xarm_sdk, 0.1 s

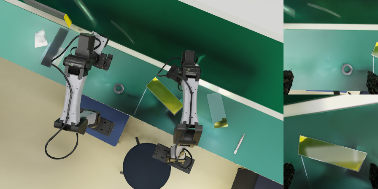R 354 -89 168, 10 10 -99, -15 -98 -12, 94. L 271 273 324, 49 1 -87, 0 -100 -1, 94. Camera -12 -55 1403, 18 8 -98, 41 -91 0
right.set_servo_cartesian([353.8, -89.4, 168.4, -173.2, -4.8, -9.1])
right.set_gripper_position(850)
left.set_servo_cartesian([271.1, 273.2, 323.5, -179.5, -29.4, -0.3])
left.set_gripper_position(850)

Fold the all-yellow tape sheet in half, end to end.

right.set_servo_cartesian([352.1, -14.5, 114.5, -176.0, -1.2, -17.8])
